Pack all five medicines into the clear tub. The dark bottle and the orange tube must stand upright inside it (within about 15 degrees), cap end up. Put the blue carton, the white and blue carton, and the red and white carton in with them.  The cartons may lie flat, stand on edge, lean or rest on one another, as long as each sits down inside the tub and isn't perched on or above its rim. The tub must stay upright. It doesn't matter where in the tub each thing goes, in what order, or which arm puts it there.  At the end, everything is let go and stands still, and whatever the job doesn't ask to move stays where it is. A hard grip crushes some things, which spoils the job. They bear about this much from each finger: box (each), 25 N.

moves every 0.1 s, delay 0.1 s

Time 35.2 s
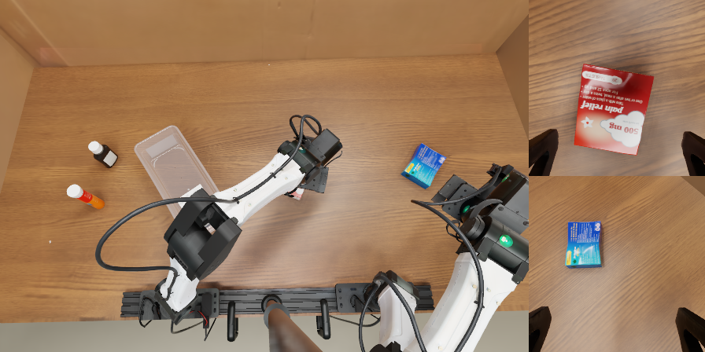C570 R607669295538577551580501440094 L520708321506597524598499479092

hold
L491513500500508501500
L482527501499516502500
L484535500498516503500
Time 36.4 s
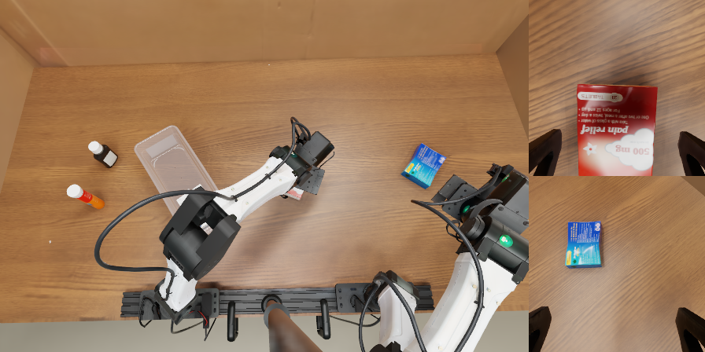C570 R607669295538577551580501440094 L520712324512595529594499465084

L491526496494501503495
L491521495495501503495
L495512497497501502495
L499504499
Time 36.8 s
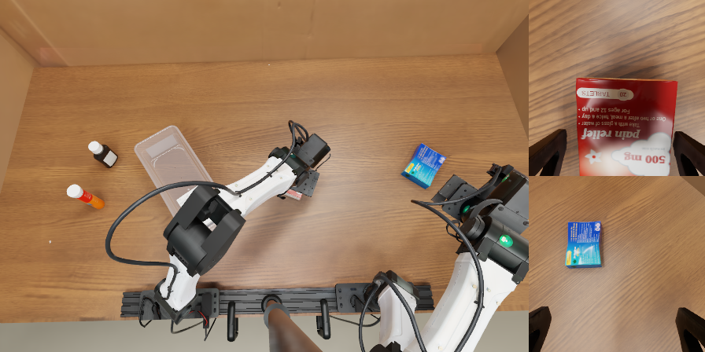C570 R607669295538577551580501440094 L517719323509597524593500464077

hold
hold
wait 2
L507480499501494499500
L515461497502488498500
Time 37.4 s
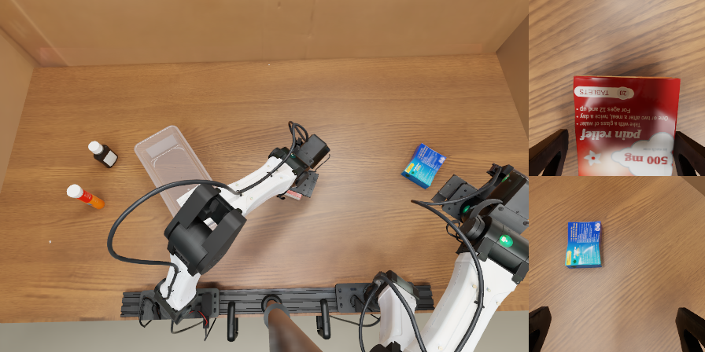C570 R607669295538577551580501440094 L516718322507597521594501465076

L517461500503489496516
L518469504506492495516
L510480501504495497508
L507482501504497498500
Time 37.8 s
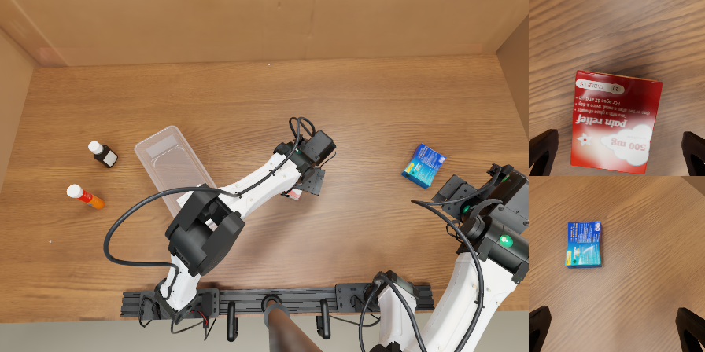C570 R607669295538577551580501440094 L519714322507597522596499472092

L508482502504498498500
L508482502504499498500
L505480499503496499500
L501480496501494500500
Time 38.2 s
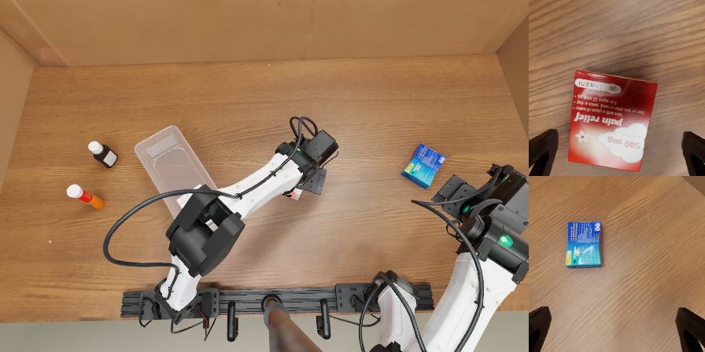C570 R607669295538577551580501440094 L520711321506597522597500475092

L500483498502494500500
L502487501503496498500
L501490502502498499500
L501492501
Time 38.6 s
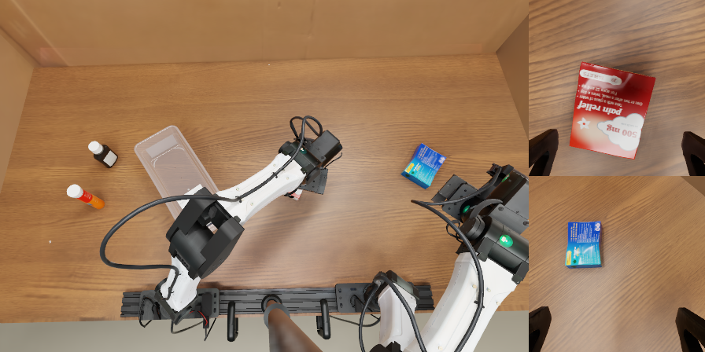C570 R607669295538577551580501440094 L520709321504597523598501479092

L501492501
L501493501
L501494501
L501495500
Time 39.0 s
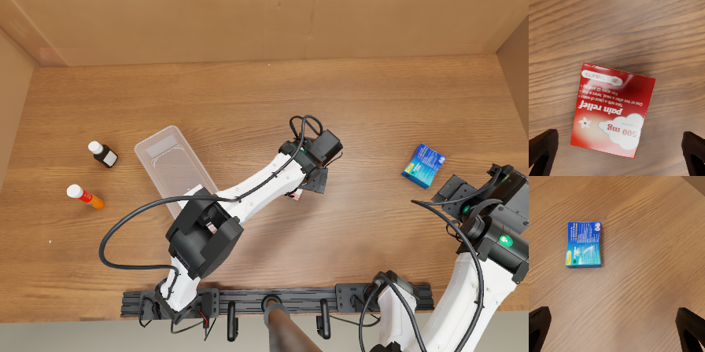C570 R607669295538577551580501440094 L520708321504597524598501479092

L501497500
hold
hold
hold
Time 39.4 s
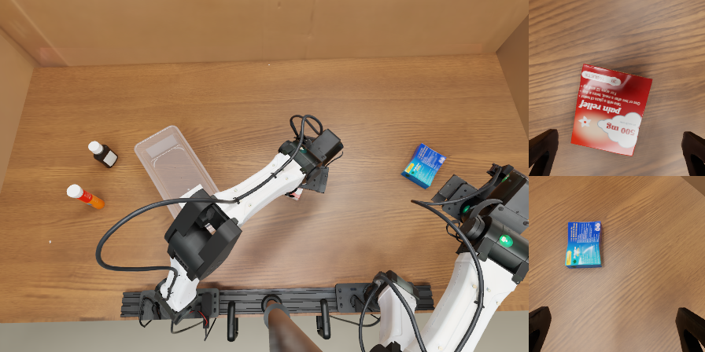C570 R607669295538577551580501440094 L520707322506597525598500478092

L489514500499510500500
L479528500498520501500
L481536499497520502500
L485538501496515503500
L494529501497510502500
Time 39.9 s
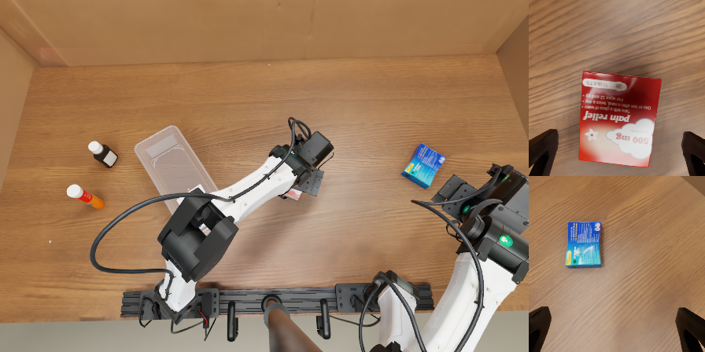C570 R607669295538577551580501440094 L518712323510596527594500465092

L496527498496506502500
L493527496495503503495
L491528495494502503495
L490529494494502504495
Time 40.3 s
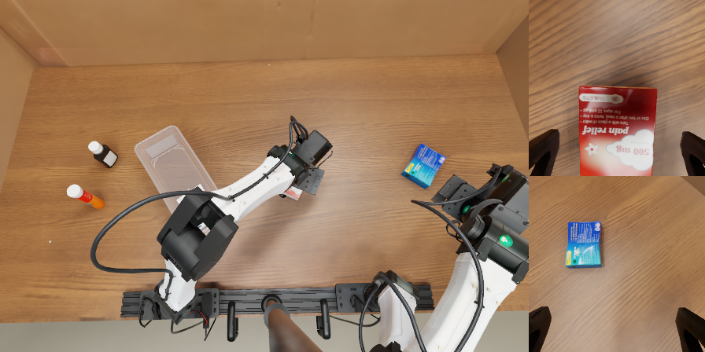C570 R607669295538577551580501440094 L519712324513595529592499461087

L490528494493501504495
L490528494493501503495
L490528494494501503495
L491523495495501503495
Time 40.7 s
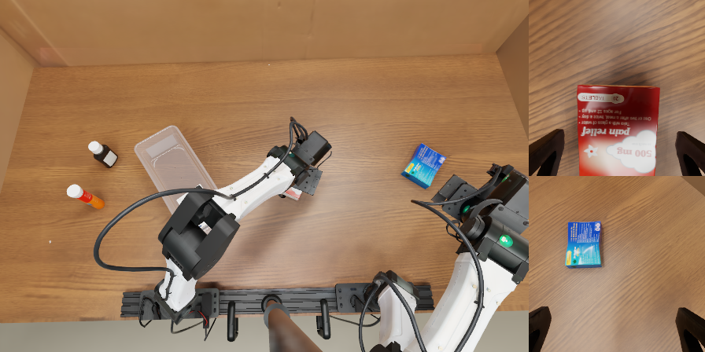C570 R607669295538577551580501440094 L517717323511596525592500461080

L495512497497501502495
L499504499
hold
hold
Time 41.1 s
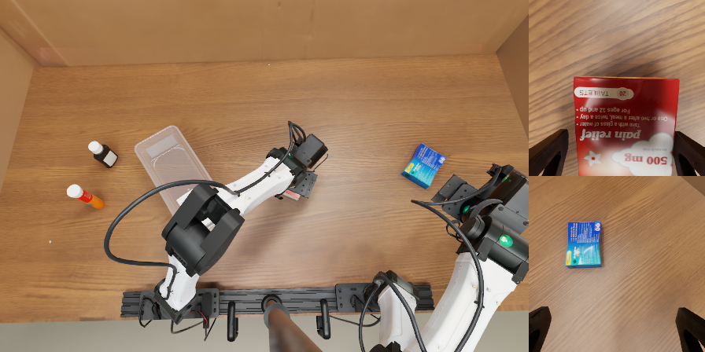C570 R607669295538577551580501440094 L517719323510597523591500460076

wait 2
L509480499501492499500
L518460497502485498500
L520460501503486496516
L521470506506490495516
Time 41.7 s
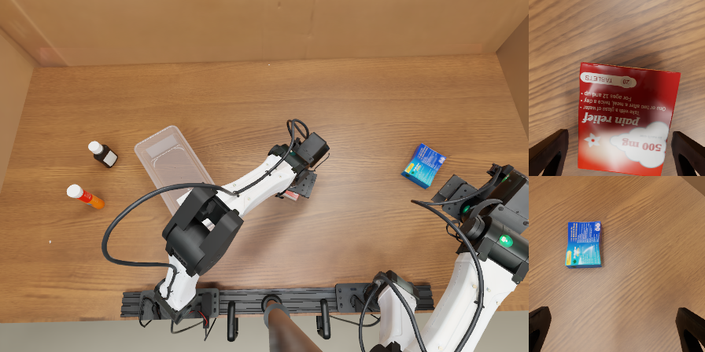C570 R607669295538577551580501440094 L518713322508597522595500467084

L510483503504494497508
L507486502504496498500
L507486502504498499500
L507486502504499499500
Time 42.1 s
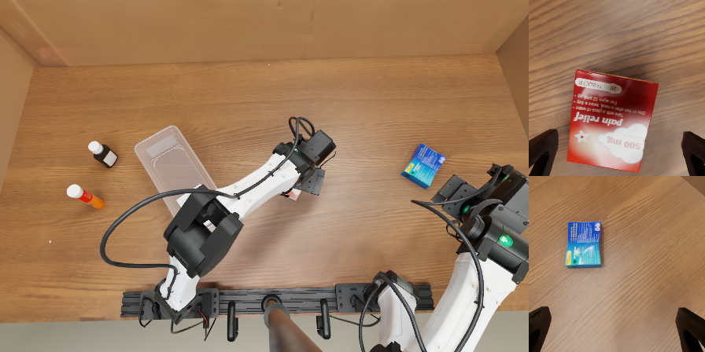C570 R607669295538577551580501440094 L519713322508597523596499472092

L505483500502496500500
L502482497501492501500
L501486498501493500500
L502491500502495499500
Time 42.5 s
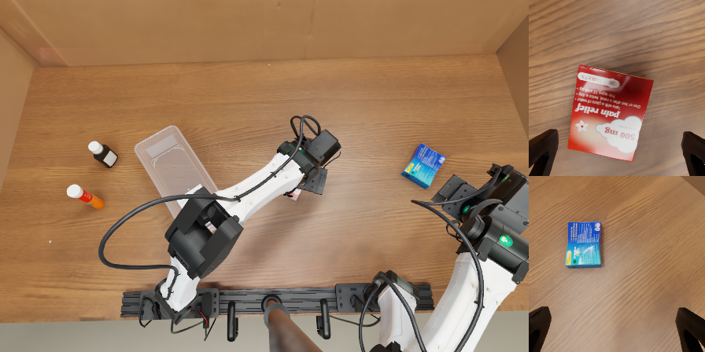C570 R607669295538577551580501440094 L520709321505597523597501477092

L501494501501497499500
L501494501
L501494501
L501495501
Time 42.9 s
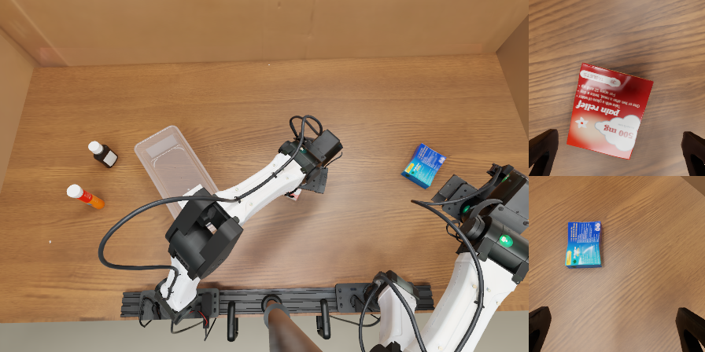C570 R607669295538577551580501440094 L520708321505597524598500479092

L501496500
L501496500
L501496500
L501496500
L500497500
L500497500
L500498500
hold
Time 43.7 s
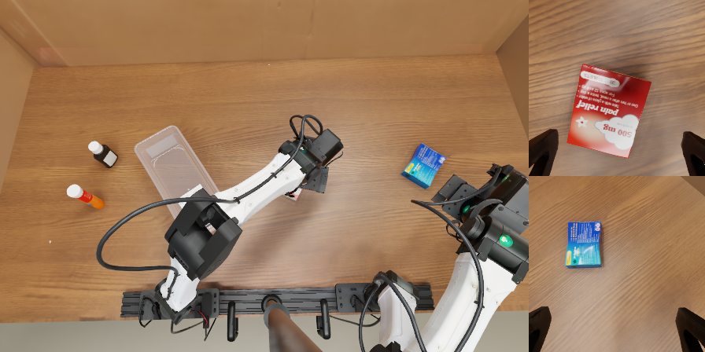C570 R607669295538577551580501440094 L520707321505597524598500479092

hold
hold
L488514500499512501500
L476527499498523501500
L478535498497523502500
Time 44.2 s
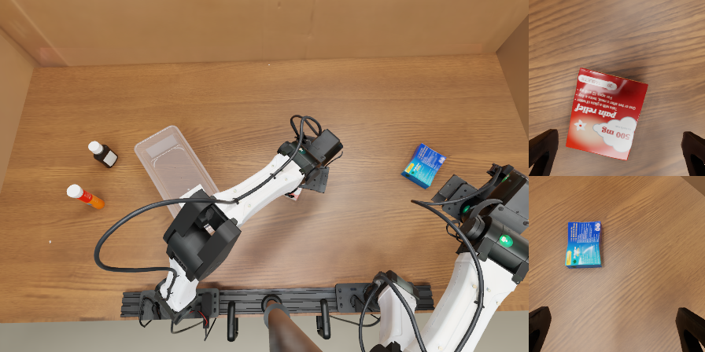C570 R607669295538577551580501440094 L520709322509596526596499471092

L484537501496518503500
L495528501497512501500
L497525499497508501500
L493526496495504503495
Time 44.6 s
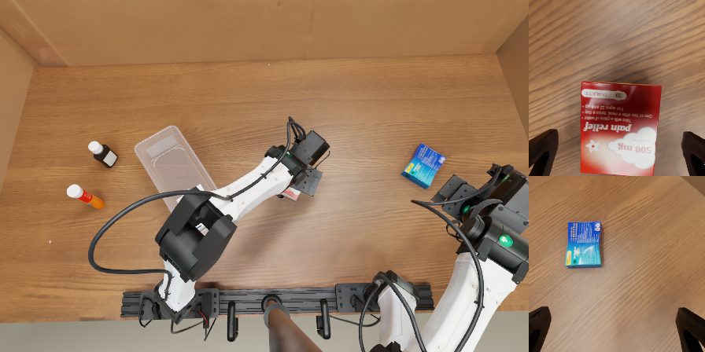C570 R607669295538577551580501440094 L518712324513595528591500459092

L491525495494502503495
L491525495494501503495
L491525495494501503495
L491525495494501503495
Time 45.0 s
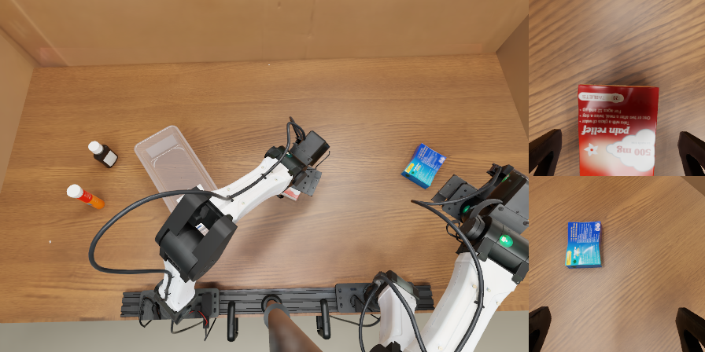C570 R607669295538577551580501440094 L518713324513595528591500458084

L491525495494501503495
L492521496495501503495
L495513498497501502495
L499505499
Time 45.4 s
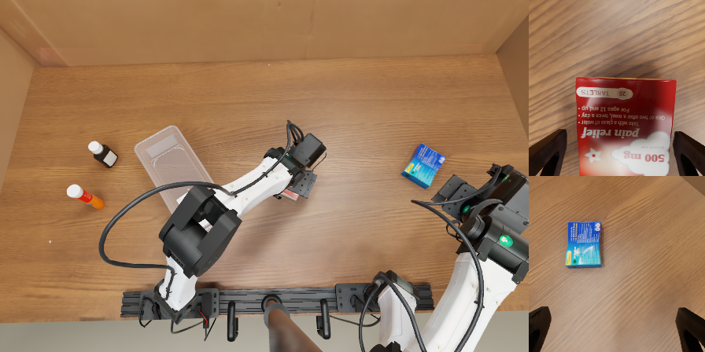C570 R607669295538577551580501440094 L516718323511597523590500457077

hold
hold
hold
L500500500500499500516
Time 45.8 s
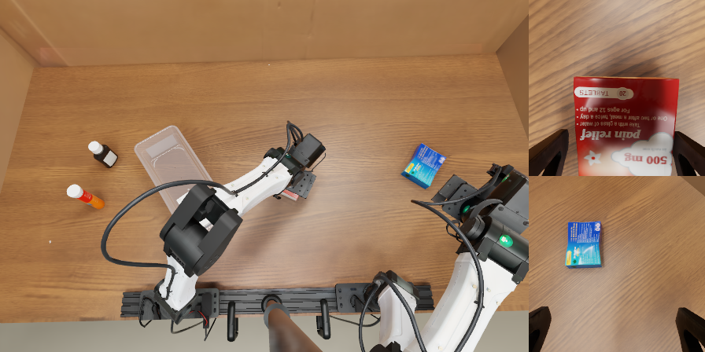C570 R607669295538577551580501440094 L516719323511597523590500457076

L499500500500499500516
L513483499500491499508
L526466497501483499500
L525463499502480499500
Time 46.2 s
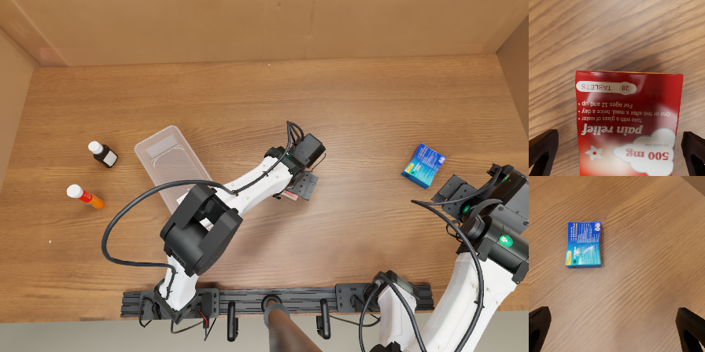C570 R607669295538577551580501440094 L516717321507598519592501462092

L522468499504480498500
L509482500502485500500
L504490502502490500500
L506492504503494499500
